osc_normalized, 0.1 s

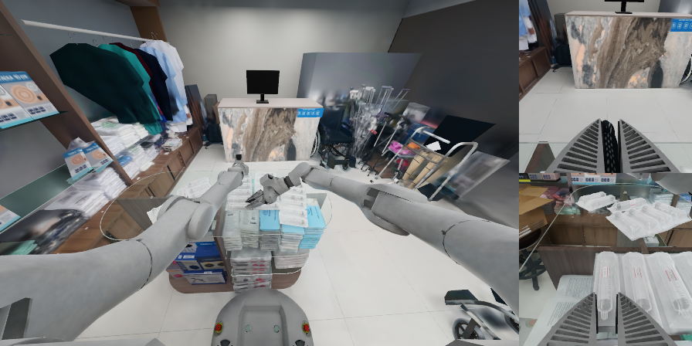R 553 82 22, -4 79 -62, 100 5 0, 25. L 864 139 45, 88 2 -47, 2 -100 0, 20. Base. Camera 56 24 632, 78 0 -62, 0 -100 1

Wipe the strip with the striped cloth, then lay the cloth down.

[0.000, 0.000, 0.000, 0.000, 0.000, 0.000, 0.67, 0.000, -0.002, -0.001, -0.002, -0.002, -0.004, 0.76, 0.000, 0.000, 0.000]
